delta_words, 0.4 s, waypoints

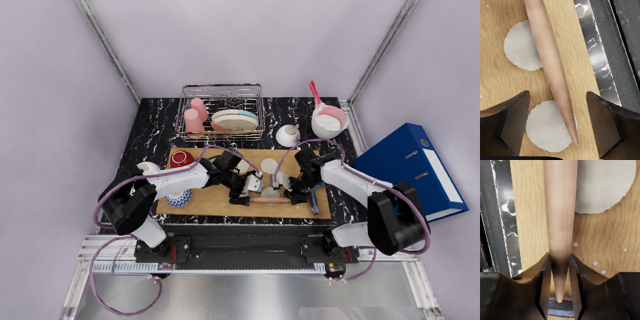R 197 808 291, -45 88 -13, 0 14 99, 21. L 29 774 296, 74 63 -21, -30 3 -95, 66. Camera 854, -1 86 51, 100 1 0

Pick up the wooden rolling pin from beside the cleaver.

R left 2 down 1 near 2 tipaway 0 close 11 L down 1 away 1 ccw 1 close 1
